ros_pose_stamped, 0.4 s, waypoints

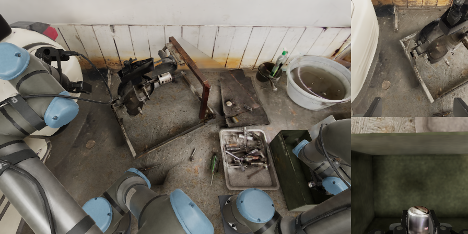R 114 -697 134, 0 5 -100, 100 -6 -1, 27. L 377 335 630, 51 1 -86, -3 -100 -3, 88. Camera -116 3 1162, 56 -3 -83, -6 -100 -1
right_pose: {position: {x: 0.1145, y: -0.6974, z: 0.1343}, orientation: {x: -0.729, y: -0.684, z: -0.017, w: 0.021}}
right_gripper: {position: 0.0270}
left_pose: {position: {x: 0.3768, y: 0.3354, z: 0.6298}, orientation: {x: -0.965, y: 0.017, z: -0.263, w: 0.012}}
left_gripper: {position: 0.0876}

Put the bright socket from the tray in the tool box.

right_pose: {position: {x: 0.1104, y: -0.7022, z: 0.0308}, orientation: {x: -0.728, y: -0.685, z: -0.017, w: 0.022}}
right_gripper: {position: 0.0003}
